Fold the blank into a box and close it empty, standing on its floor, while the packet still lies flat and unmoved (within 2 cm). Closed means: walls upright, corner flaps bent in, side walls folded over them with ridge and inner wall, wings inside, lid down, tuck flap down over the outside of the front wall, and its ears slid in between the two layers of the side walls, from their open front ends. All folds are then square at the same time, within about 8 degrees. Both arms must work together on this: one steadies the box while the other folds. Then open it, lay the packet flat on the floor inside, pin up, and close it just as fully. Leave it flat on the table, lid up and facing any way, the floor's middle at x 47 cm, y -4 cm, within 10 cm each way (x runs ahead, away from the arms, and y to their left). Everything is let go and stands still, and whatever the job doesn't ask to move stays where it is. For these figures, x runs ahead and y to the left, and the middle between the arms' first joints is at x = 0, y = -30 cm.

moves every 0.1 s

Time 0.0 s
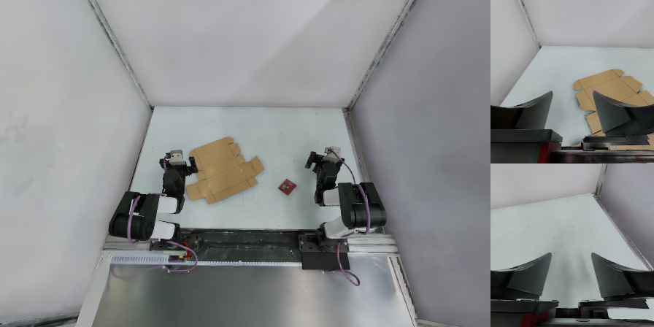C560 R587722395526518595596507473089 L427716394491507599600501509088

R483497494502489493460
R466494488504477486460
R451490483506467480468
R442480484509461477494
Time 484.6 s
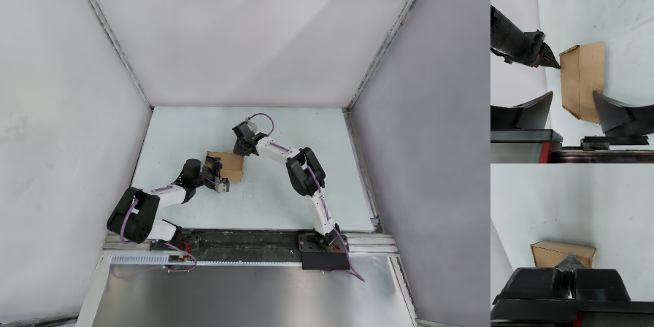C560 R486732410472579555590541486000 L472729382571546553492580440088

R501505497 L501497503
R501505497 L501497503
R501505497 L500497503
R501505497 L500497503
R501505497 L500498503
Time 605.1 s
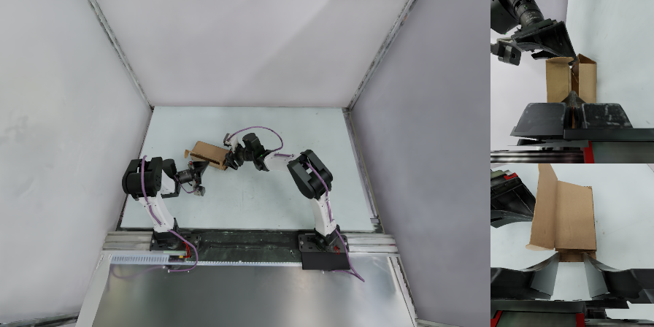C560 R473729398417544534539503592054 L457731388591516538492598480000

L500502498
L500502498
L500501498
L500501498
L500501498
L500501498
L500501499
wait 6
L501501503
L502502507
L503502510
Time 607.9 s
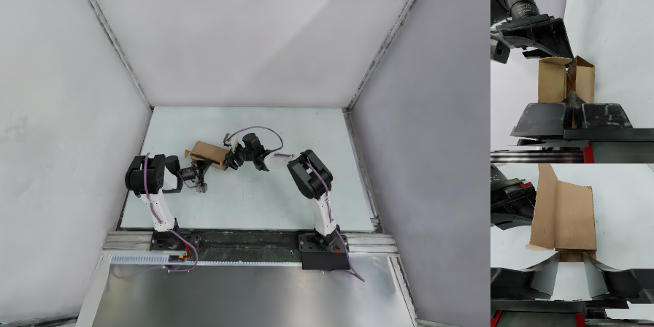C560 R473729398417544534539503592054 L461733391593518533493595469000

L501482511496501504500
L501481512497502504500
L501480512497502504500
L501476515501502503500
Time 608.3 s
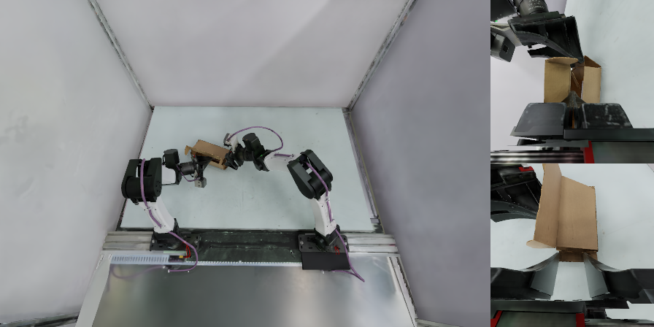C560 R473729398417544534539503592054 L461728394593521531491593464000

L501472517504502503500
L501477514506501502500
L501482510506501502500
L502486506505501501500
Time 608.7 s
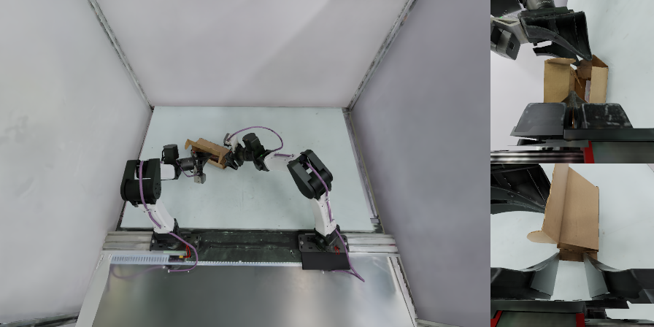C560 R473729398417544534539503592054 L461725396593522530490593464000

L501487506505501502500
L501486506506501502500
L501485507507501502500
L501486507507500501500
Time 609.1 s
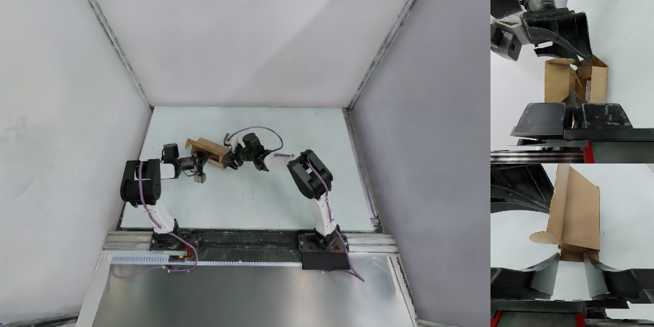C560 R473729398417544534539503592054 L461724397593522529489593466000

L500490505505500501500
L500495503
L499498503
L499499502
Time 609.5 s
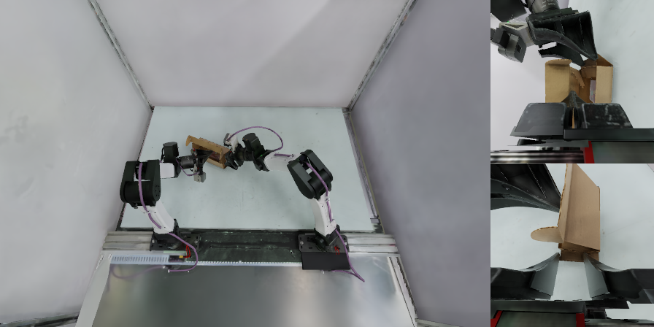C560 R473729398417544534539503592054 L461722397593522530488594468000

hold
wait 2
R501495499499500499500
R502491497498500498500
R501483499499500499500
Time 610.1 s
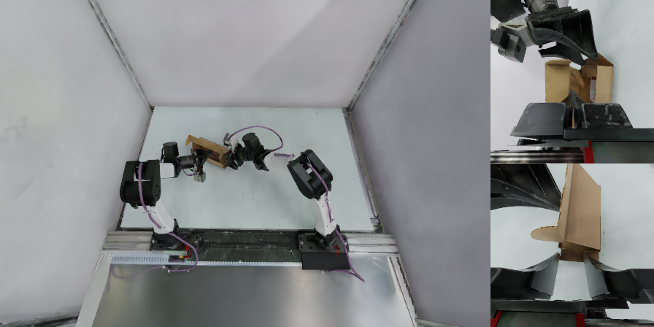C560 R473729397417546533539504592054 L461722398593522530488594469000

R500474500501500500500 L500500500501500500500
R500474501502501501500 L499504501
R499474502503501502500 L497509501502501501500
R505475503504503503500 L496514501
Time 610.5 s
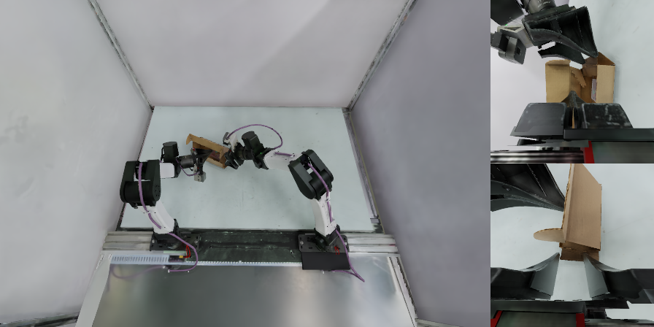C560 R473728398418548533540505592054 L461722398593521531487595472000

R510475503504504503500 L494519501499500501500
R513473502505505504500 L494520502497500500500
R516474500505505504500 L495518502496500500500
R518481500505503505500 L496515503496500499500
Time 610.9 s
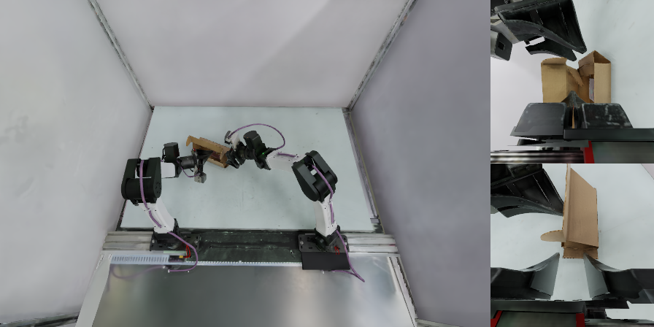C560 R476724397419546536542503591054 L461724399593522530486595474000

R518486500505502506500 L496515502496500499500
R519492499505502506500 L496516500495499499500
R518493497505501506500 L496514499495499499500
R511493497505500507500 L496512499496499499518
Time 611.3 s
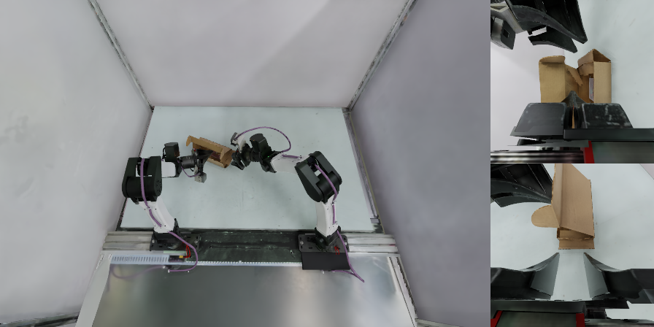C560 R482727397420545539545503589054 L461725400593522530485595474001

R505492499505499507500 L496512498495499499518
R500494500505498508500 L496513498495499499529
R499498499505498507500 L496513498494499499515
R500501498503498505500 L497512498495499499510
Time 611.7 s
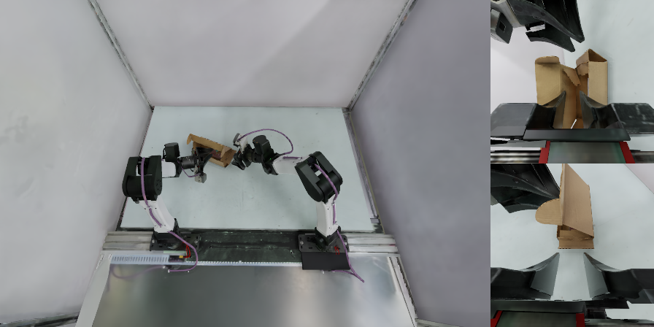C560 R482726398418539541545501589054 L461727400593523530486595472031

R502506496501499503500 L497508498496500499512
R503510496 L499504498497500499511
R504515495 L500502498498500499508
R505518494497499500500 L501501498
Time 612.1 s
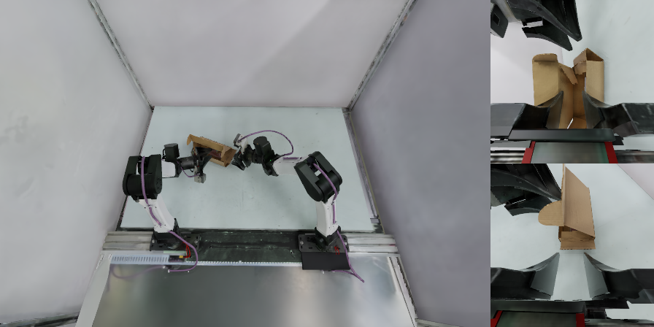C560 R482726398417537542545500589054 L460728400592523530486595471041

R505518494497499500500 L501501498
R505516494 L501501498
R504512495 L501501498499501499509
R504510495 L501500498500501500509
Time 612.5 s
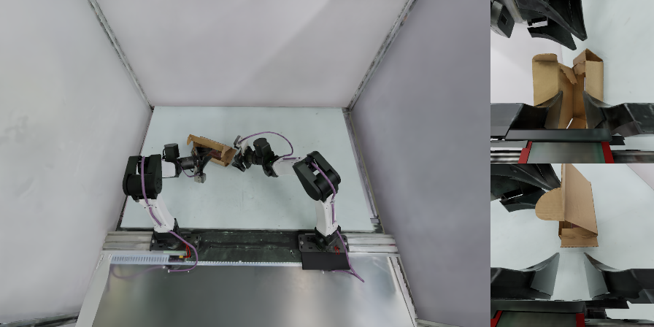C560 R482729397417538541545501589054 L460728400592523530486594470046

R504508495 L501500498500501500506
R504508495 L501500498
R504508495
R503507496
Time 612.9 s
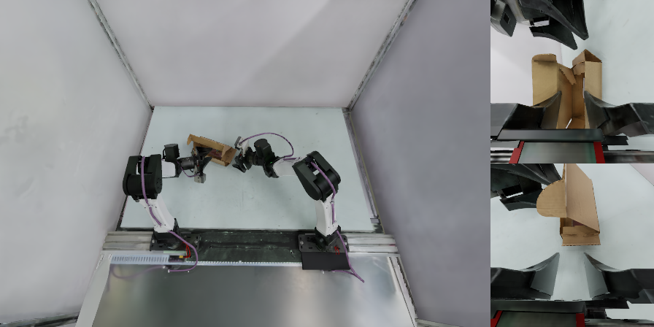C560 R483730397417538541545502589054 L460728399593523530487594469049

R501504498
hold
hold
hold
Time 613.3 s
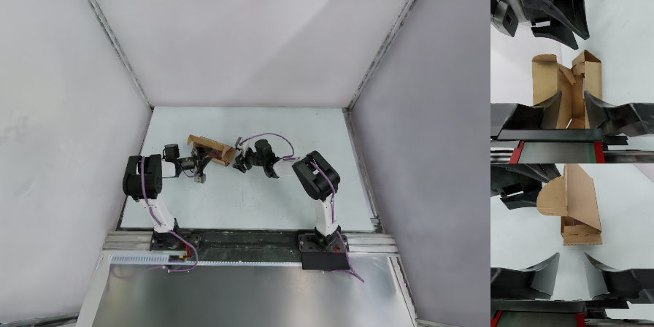C560 R483731396417538540544503590054 L460728399593523529486594469049

hold
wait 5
R501502505499499499500
R501504510499498499500
R502504517
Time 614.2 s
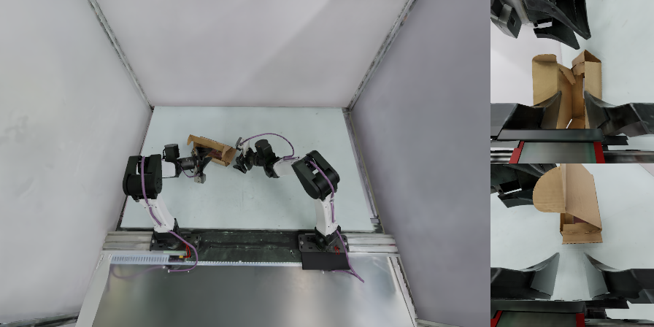C560 R484733397417539539544504590054 L460728399593523529486594470049

R500500524
R495494521
R491491516503499501500
R488492509
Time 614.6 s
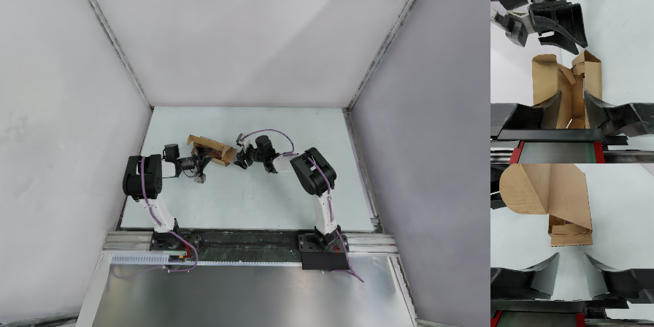C560 R484734403417539539545505589054 L460728399593523529486594470049

R486493506
R485493507
R485491508
R484491507
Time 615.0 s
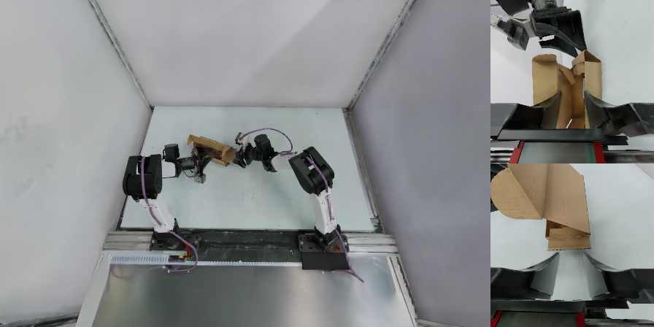C560 R483734405417538540545505589054 L460728399593523529486594470049

R484492505
R484493505
R485494505
R485494506
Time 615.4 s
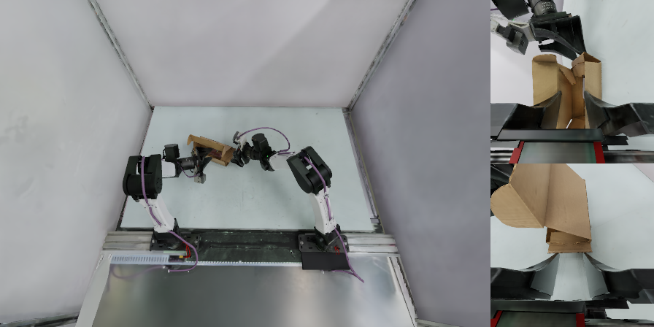C560 R480734405416538539544504590054 L460728399593523529486594470049

R485493506
R486492505
R489493504
R491493503
